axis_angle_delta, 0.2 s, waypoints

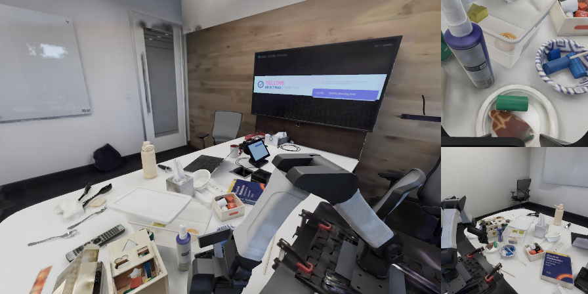R 344 248 77, 68 -38 -63, -47 -88 2, 64. Camera 87 534 648, 62 -71 -34, -75 -66 3

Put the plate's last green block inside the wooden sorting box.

position: 0.9 0.1 -0.2; rotation: 0.89 -0.11 -0.45 0.7; gripper: 6.5
